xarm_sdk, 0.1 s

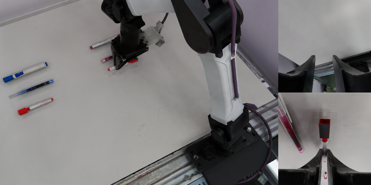R 373 -165 31, 3 6 -100, -100 -2 -3, 9. L 224 356 102, 0 0 -100, -46 -89 0, 34. Camera -110 6 718, 45 -23 -86, -46 -89 0
right.set_servo_cartesian([372.6, -165.0, 31.1, -178.2, 3.5, -88.9])
right.set_gripper_position(85)
left.set_servo_cartesian([223.7, 355.6, 101.9, 179.7, 0.0, -27.1])
left.set_gripper_position(337)

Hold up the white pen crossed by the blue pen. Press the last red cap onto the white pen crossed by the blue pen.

right.set_servo_cartesian([362.9, -178.7, 13.9, -180.4, -0.1, -89.5])
right.set_gripper_position(0)
left.set_servo_cartesian([223.7, 355.5, 101.9, 179.7, 0.0, -27.1])
left.set_gripper_position(335)
